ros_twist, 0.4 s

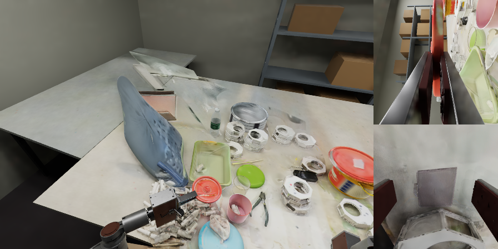R 232 -516 39, 2 0 -100, 89 -45 1, 67. L 419 -29 208, 43 -90 -1, -1 1 -100, 5. Base. Camera 57 -1 838, 78 0 -62, 1 -100 1

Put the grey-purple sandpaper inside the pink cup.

right_twist: {linear: {x: -0.001, y: -0.025, z: -0.059}, angular: {x: -0.01, y: 0.00, z: 0.02}}
right_gripper: {position: 0.068}
left_twist: {linear: {x: 0.000, y: 0.000, z: 0.000}, angular: {x: 0.00, y: 0.00, z: 0.00}}
left_gripper: {position: 0.000}
cmd_vel: {linear: {x: 0.000, y: 0.000}, angular: {z: 0.000}}
